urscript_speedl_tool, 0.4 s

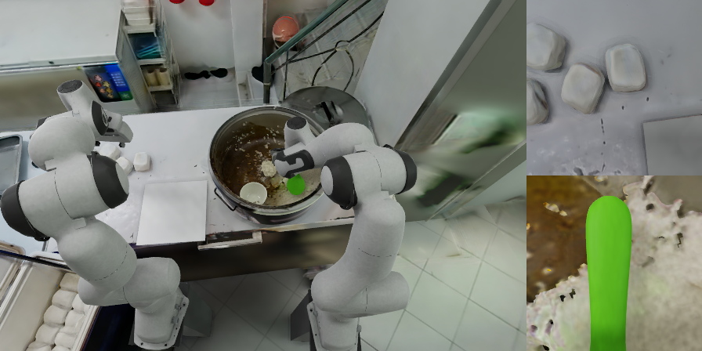R 162 1118 701, 11 99 0, 99 -11 -5, 42. L -546 946 679, 0 100 0, 100 0 -5, 78. Camera 1478, 2 86 50, 100 -2 0

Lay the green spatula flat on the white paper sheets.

speedl(in_tool([0.001, -0.006, 0.040, 0.00, 0.00, 0.00]), a=5) # right
rq_move(117) # right
speedl(in_tool([0.000, 0.000, 0.000, 0.00, 0.00, 0.00]), a=5) # left
rq_move(0) # left
